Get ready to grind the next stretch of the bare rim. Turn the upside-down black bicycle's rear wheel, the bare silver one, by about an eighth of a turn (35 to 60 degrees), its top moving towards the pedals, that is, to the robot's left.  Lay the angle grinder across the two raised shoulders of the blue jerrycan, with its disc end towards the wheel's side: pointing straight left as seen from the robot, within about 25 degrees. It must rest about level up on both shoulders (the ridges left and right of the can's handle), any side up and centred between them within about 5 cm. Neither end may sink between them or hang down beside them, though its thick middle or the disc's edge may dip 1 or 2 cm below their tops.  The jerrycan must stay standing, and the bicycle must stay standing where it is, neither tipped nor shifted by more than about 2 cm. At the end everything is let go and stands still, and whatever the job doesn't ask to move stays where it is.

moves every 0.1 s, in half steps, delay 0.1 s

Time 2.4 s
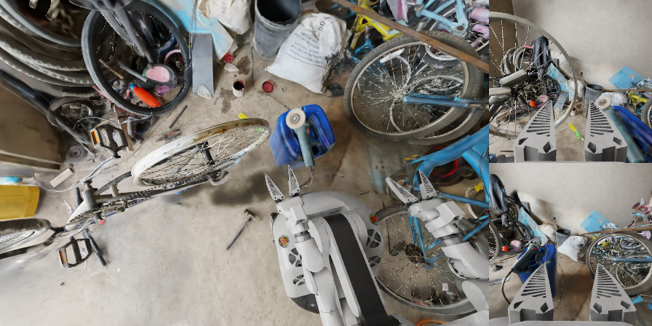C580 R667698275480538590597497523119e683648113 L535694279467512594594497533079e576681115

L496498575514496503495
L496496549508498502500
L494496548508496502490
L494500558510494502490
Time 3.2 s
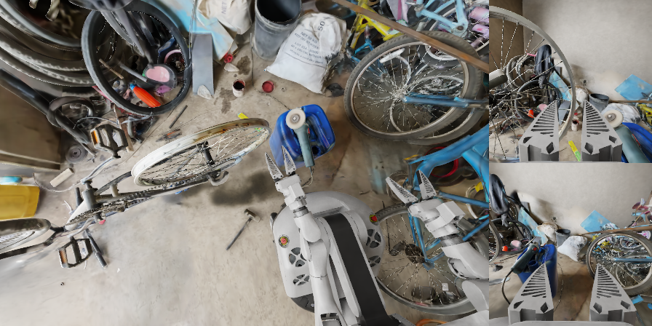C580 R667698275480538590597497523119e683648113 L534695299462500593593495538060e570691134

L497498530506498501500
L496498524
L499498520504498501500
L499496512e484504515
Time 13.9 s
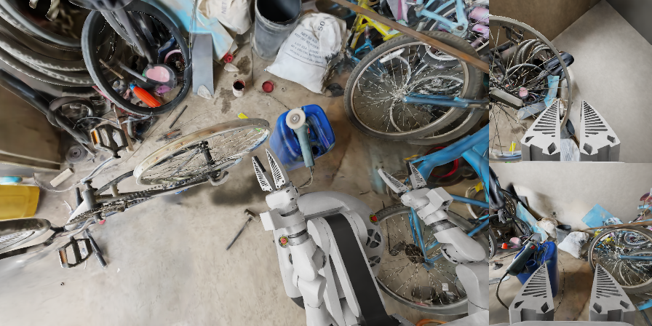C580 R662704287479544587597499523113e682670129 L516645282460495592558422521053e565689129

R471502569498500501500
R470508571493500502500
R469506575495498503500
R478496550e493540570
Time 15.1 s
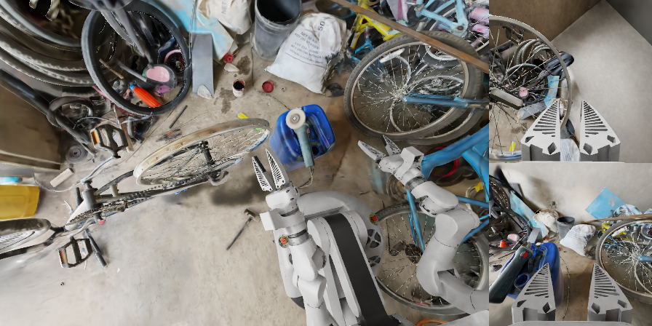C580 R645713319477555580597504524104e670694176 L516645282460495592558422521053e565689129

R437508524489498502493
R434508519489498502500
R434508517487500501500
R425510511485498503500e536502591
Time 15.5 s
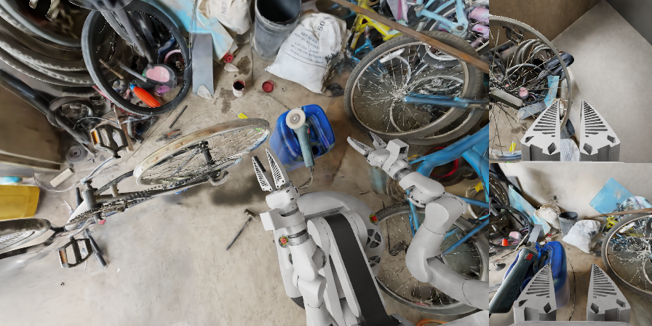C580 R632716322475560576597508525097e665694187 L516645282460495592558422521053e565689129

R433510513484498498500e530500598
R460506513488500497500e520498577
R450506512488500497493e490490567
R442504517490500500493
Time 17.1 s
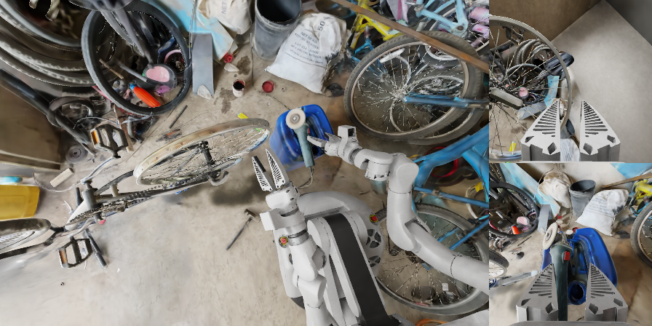C580 R591727325472579554596517523084e644683214 L516645282460495592558422521053e565689129

R469498507
R475496508498500501500
R480498507
R488494507
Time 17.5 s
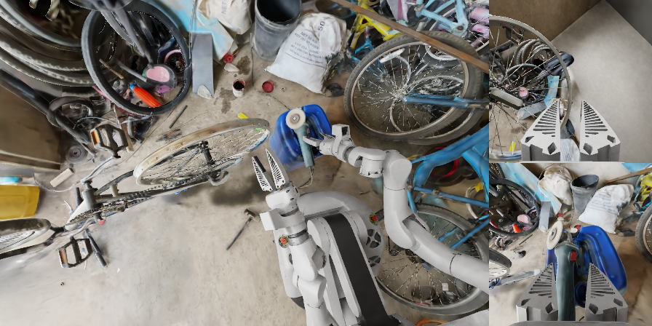C580 R585728325472581552595519524084e641680216 L516645282460495592558422521053e565689129

R492496508500500500495
R488496505500500500495
R486496507
R486496507
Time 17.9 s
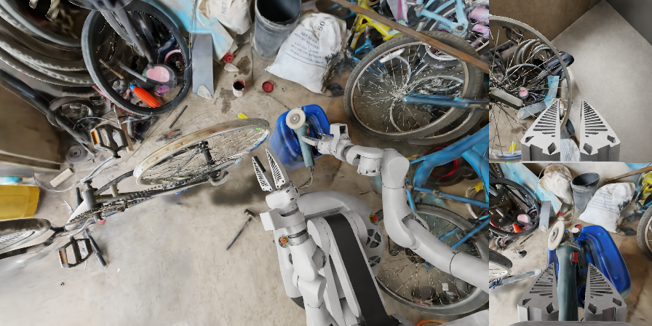C580 R584729325472581551595519523079e640679217 L516645282460495592558422521053e565689129

R488496507498500500500
R490494506
R497492505
R501496504
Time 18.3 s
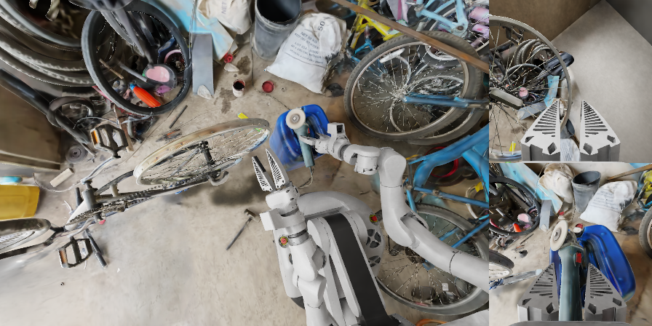C580 R582729326472581551595519523079e639678217 L516645282460495592558422521053e565689129

R501496504
R501496504
R501496504
R501498502
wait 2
R501504502500500500495
R500508502500500500495
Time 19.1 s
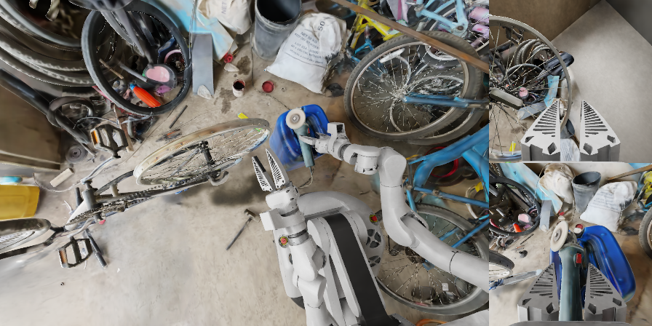C580 R582728326472581551595519523077e639678218 L516645282460495592558422521053e565689129

R498510501
R494510501
R494510501
R494512501
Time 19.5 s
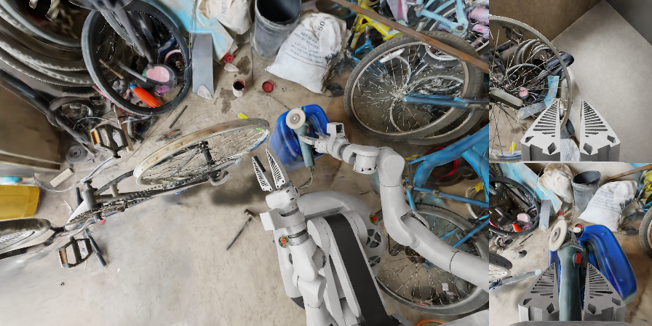C580 R582730327472581551595519523074e640679218 L516645282460495592558422521053e565689129

R494512501
R496512501
R496510501
R494512501
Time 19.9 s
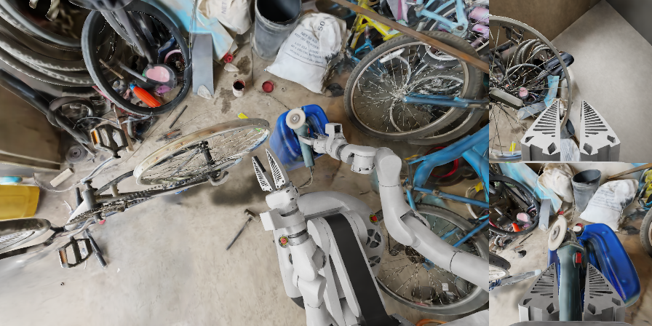C580 R581733327472582551596519523074e641679218 L516645282460495592558422521053e565689129

R494508499
R496508499
R494510499
R495514497
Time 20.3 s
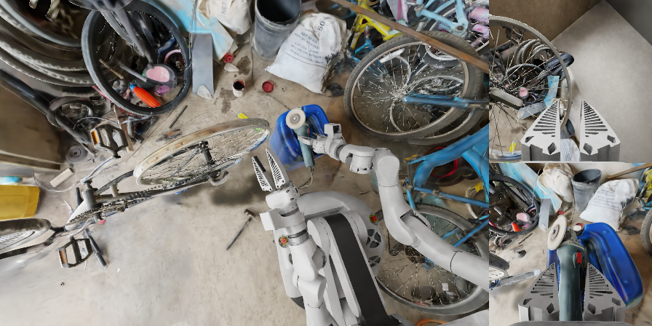C580 R581734327472581551595519523074e642680218 L516645282460495592558422521053e565689129

R495514497
R495516497
R495516495
R497516495
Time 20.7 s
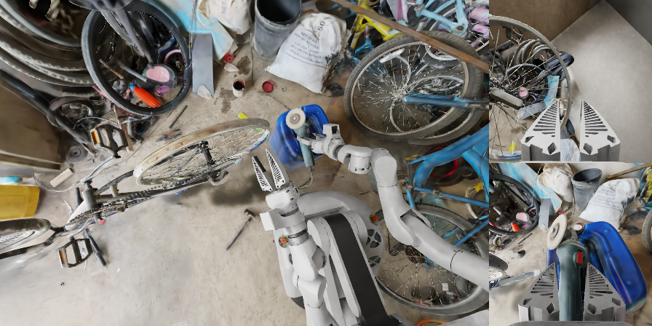C580 R580736328472581551595519523074e643680218 L516645282460495592558422521053e565689129

R495518495
R496520493
R496518493
R498518493
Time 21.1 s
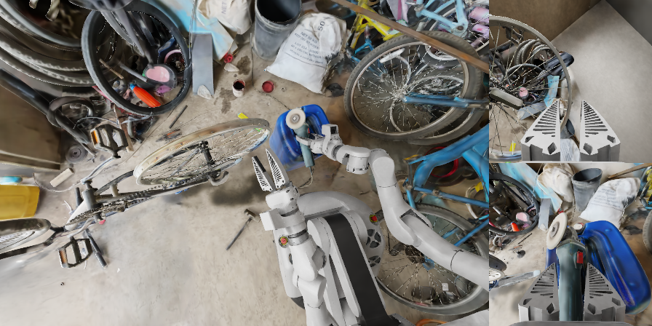C580 R580737328472581551595519523074e643680218 L516645282460495592558422521053e565689129

R496520493
R498518493
R498516491
R496518491
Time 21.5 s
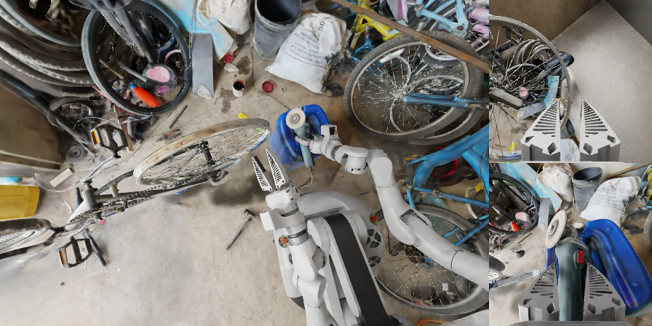C580 R579739328472581551595519523074e644681218 L516645282460495592558422521053e565689129

R494522490
R496524491
R498522491
R500500500
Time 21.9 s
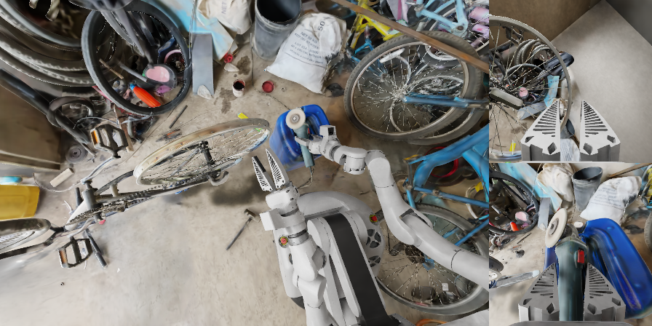C580 R579741328472581552595518523075e644681218 L516645282460495592558422521053e565689129

R500500500
R500502498
R501502496
R501500494
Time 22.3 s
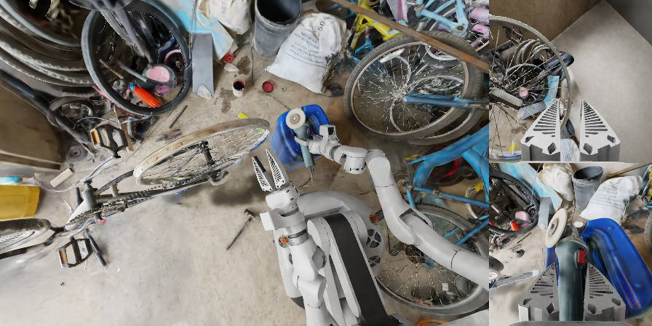C580 R579740328472581551595518524075e644680219 L516645282460495592558422521053e565689129

R501500494
R498502491
R496506491
R496508491
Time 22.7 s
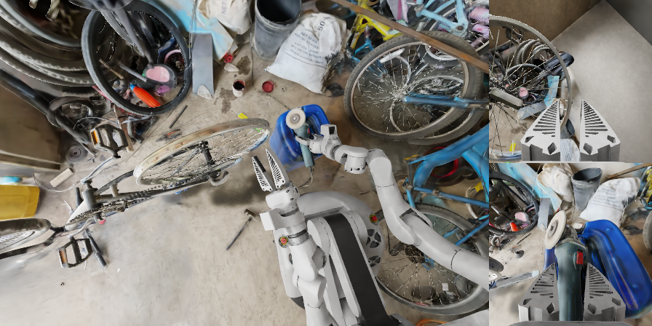C580 R579739329472581552596518523075e644680219 L516645282460495592558422521053e565689129

R498504491
R498498491
R500500492500500500460
R498502491500500500460
R502508492500500500460
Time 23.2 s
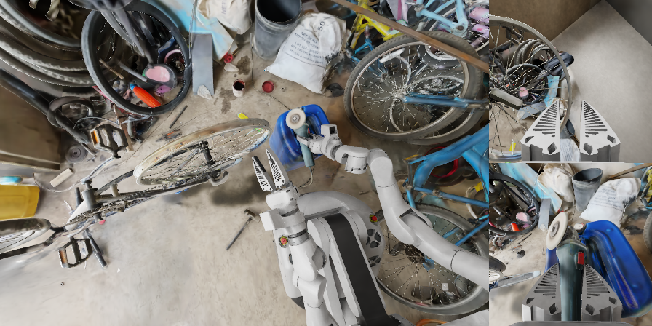C580 R579738328472581552595519523058e643680218 L516645282460495592558422521053e565689129

R501508494500500500460
R501508494500500498460
R501498494
R501486496500496498490
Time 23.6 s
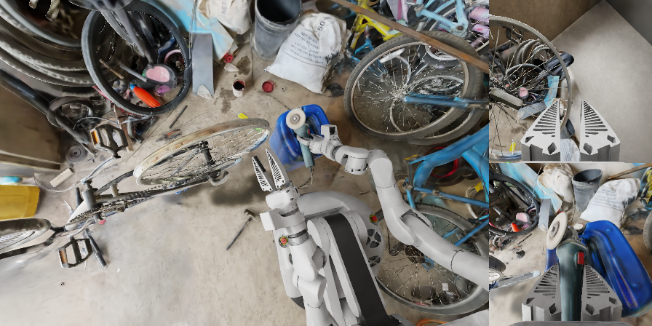C580 R579738328472581552596518523058e643681218 L516645282460495592558422521053e565689129

R499468498502494499490
R500450502502494499490
R496436509506492499490
R488426514508492502490
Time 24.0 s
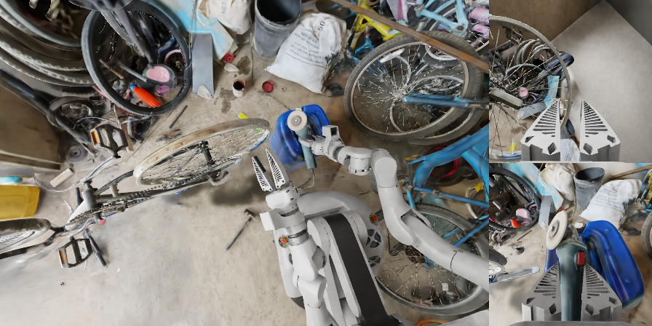C580 R581734326473582551595514528058e642680218 L516645282460495592558422521053e565689129

R485434511507492504490
R487446511505494503490
R487462509
R489470512
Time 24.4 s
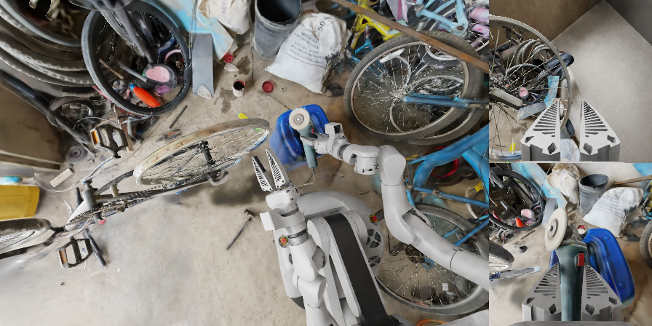C580 R581728326471581551594513532057e641678220 L516645282460495592558422521053e565689129

R487474509
R489476510
R489476512
R492482508
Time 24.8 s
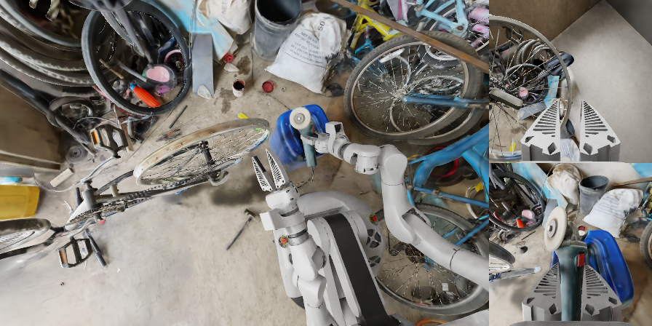C580 R580726327471581551594514532057e641678220 L516645282460495592558422521053e565689129

R495490505
R495494503
R498496501
hold
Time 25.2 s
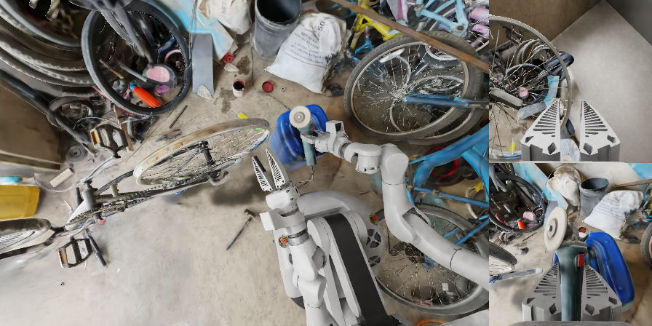C580 R579725327470580552594514532057e641678221 L516645282460495592558422521053e565689129

hold
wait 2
R500504500
R500510502500502500490
R501514502498504500490
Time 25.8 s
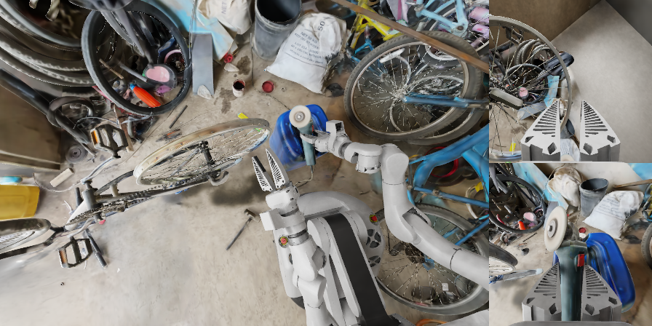C580 R579724328469580552594516532057e641678221 L516645282460495592558422521053e565689129

R502518499
R504516501498504500490
R505516503
R504520499
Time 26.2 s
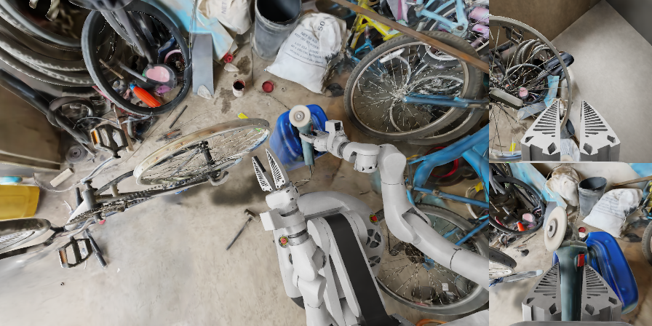C580 R579726329470580552594517529057e641678221 L516645282460495592558422521053e565689129

R505522497499502498490
R505524497496504499490
R505524497
R505522497496504499490
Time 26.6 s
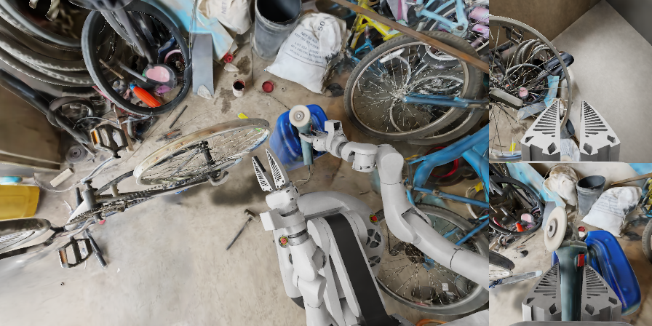C580 R578728329470580551594518528057e641678221 L516645282460495592558422521053e565689129

R506522499
R507520498e512506501
R505520495499502498490e512508501
R505520497498504500490
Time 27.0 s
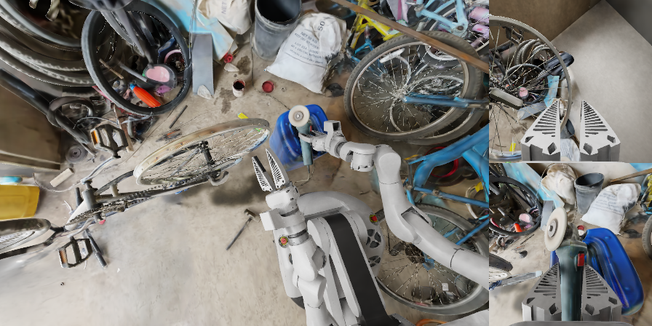C580 R579731329471581552595518525057e642678221 L516645282460495592558422521053e565689129

R503520497
R501520494496504499490
R500524490
R500524490
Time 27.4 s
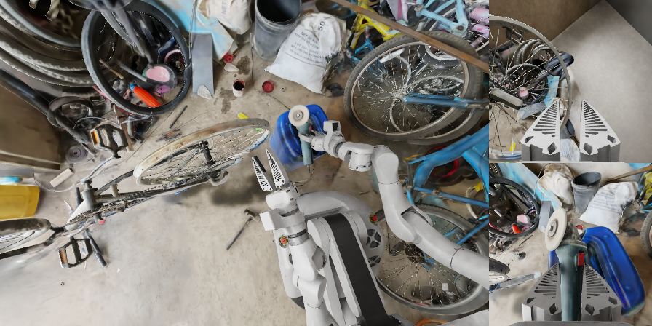C580 R579732330472581552596519522057e642678221 L516645282460495592558422521053e565689129

R502522492
R502522492
R502524490
R502524490
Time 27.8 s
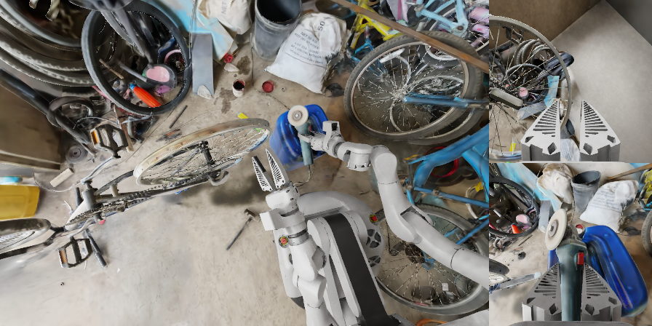C580 R579733330472581552596519522057e643679221 L516645282460495592558422521053e565689129

R503524488
R503526488
R503526488
R505526489
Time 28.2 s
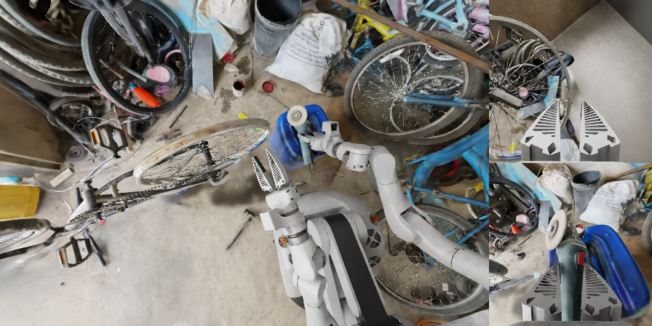C580 R579735331472581552596519522057e643679221 L516645282460495592558422521053e565689129

R505526489
R505526487
R505526487
R505524487
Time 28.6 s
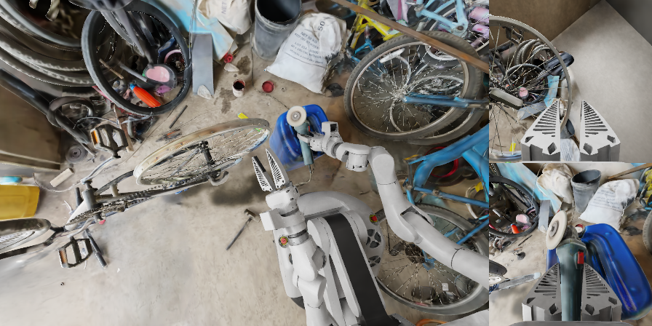C580 R579736331472581552596519522056e644679221 L516645282460495592558422521053e565689129

R505522487
R505522489
R505520489
R500500500500500500490
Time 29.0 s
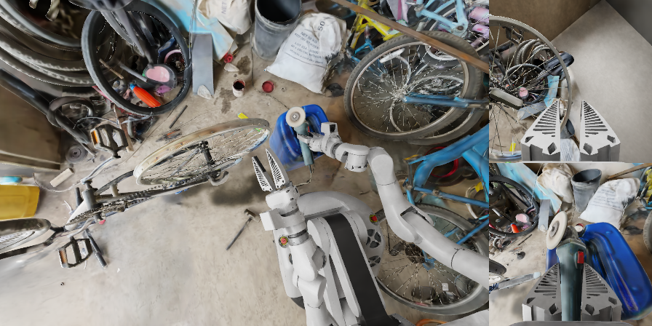C580 R579737330472581551596519522056e644680220 L516645282460495592558422521053e565689129

R500500500
hold
hold
R500500500500500500519
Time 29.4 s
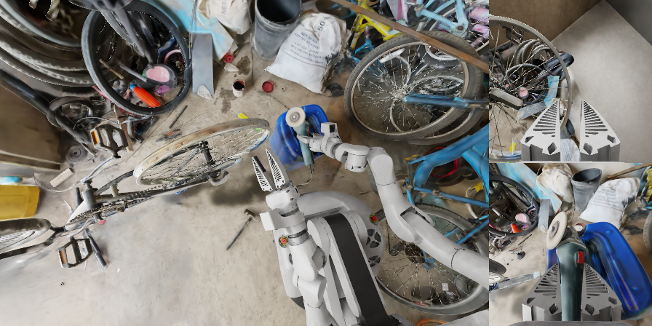C580 R579737330472581551596519522056e644680220 L516645282460495592558422521053e565689129

R500500500500500500519
R500500500500500500518
R507508498
R505508497
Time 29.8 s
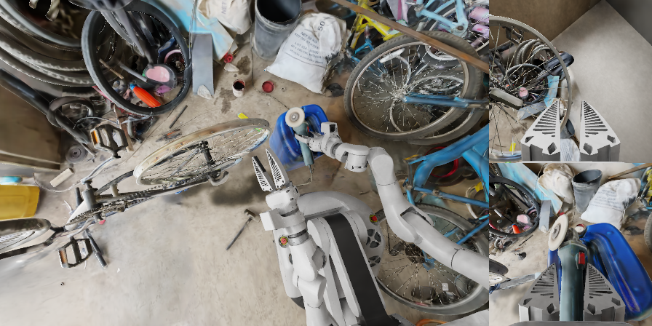C580 R578736330471580552595520522073e644680220 L516645282460495592558422521053e565689129

R504506499
R504506499
R502504499
hold
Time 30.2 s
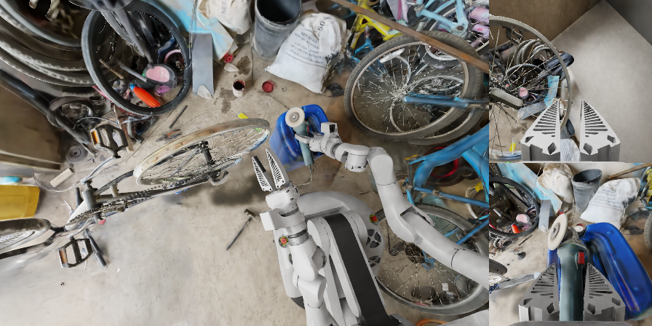C580 R578737330471581552595520522073e644680220 L516645282460495592558422521053e565689129

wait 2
R501506496
R501508494499500496500
R500510492
R496506493499498498500
R497504495
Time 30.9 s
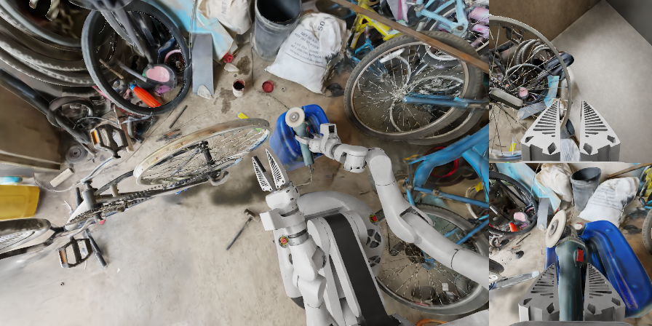C580 R579739329473582551596518522073e643680220 L516645282460495592558422521053e565689129

R496504499
R496502501
R495502503
R495500503
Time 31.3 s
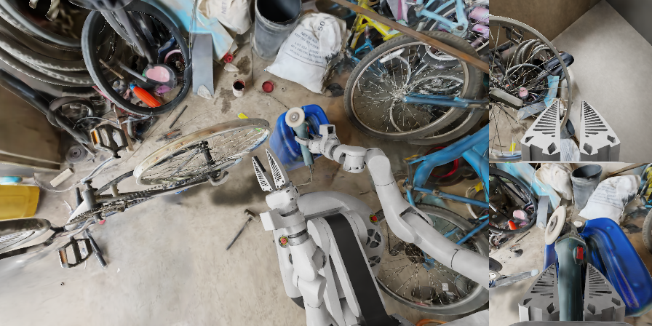C580 R579740328473582550596517522073e644680220 L516645282460495592558422521053e565689129

R495500503
R500500500
hold
R500500498
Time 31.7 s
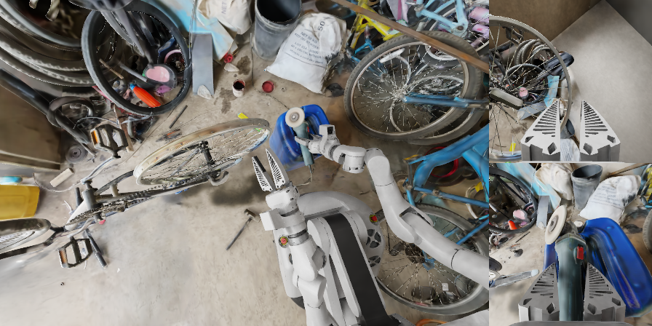C580 R579740328473582551596517523074e644680220 L516645282460495592558422521053e565689129

R500498498
hold
hold
hold
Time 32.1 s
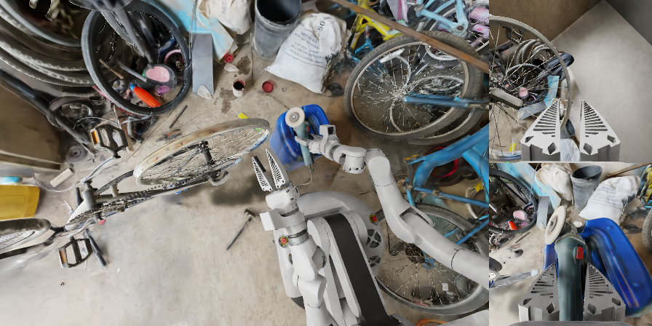C580 R579740328473582551596517523074e644680219 L516645282460495592558422521053e565689129

hold
R496496501
R493494502
R495494505500500500460
R497492505500500500460
R498490508502500499460
R498490508502500500460
